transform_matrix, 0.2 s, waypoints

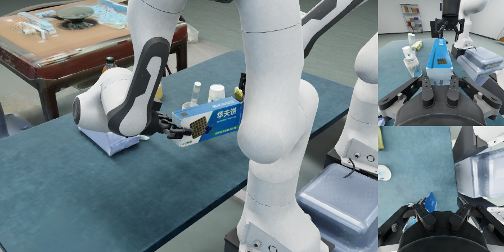R 252 -20 153, 2 2 -100, -98 21 -1, 85. L 352 194 135, -22 -88 -43, -97 25 -1, 44. Camera -386 902 758, 61 -60 -52, -71 -71 0
right matrix: -0.209 -0.978 0.019 0.252 -0.977 0.210 0.021 -0.020 -0.025 -0.014 -1.000 0.153; gripper: 0.085
left matrix: -0.114 -0.969 -0.220 0.352 -0.411 0.247 -0.877 0.194 0.904 -0.009 -0.426 0.135; gripper: 0.044

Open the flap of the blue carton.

right matrix: 0.048 -0.999 0.011 0.228 -0.999 -0.048 0.018 -0.026 -0.017 -0.012 -1.000 0.158
left matrix: -0.108 -0.968 -0.225 0.349 -0.407 0.250 -0.879 0.190 0.907 -0.003 -0.421 0.136; gripper: 0.004
